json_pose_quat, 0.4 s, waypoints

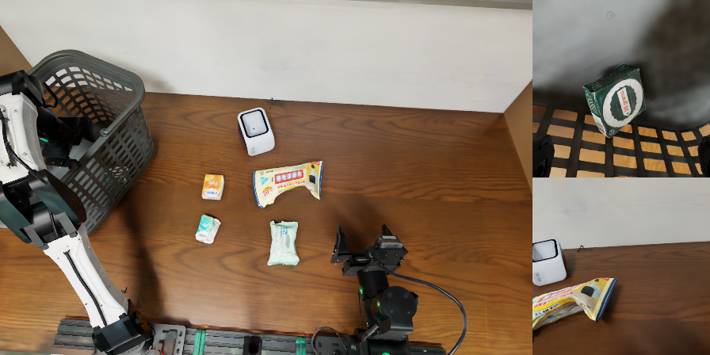R 241 -229 185, 99 11 -8, 10 -99 -8, 98. L 406 451 162, 11 -14 -98, 99 -5 12, 80. Camera 1 -30 847, 48 2 -88, 7 -100 1
{"right": {"position": [0.241, -0.229, 0.185], "rotation": [0.064, -0.733, -0.011, -0.677], "gripper": 0.098}, "left": {"position": [0.406, 0.451, 0.162], "rotation": [0.089, 0.725, 0.683, -0.005], "gripper": 0.080}}

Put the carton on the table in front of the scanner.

{"right": {"rotation": [0.064, -0.733, -0.010, -0.677]}, "left": {"position": [0.402, 0.425, 0.060], "rotation": [0.095, 0.691, 0.709, -0.103]}}
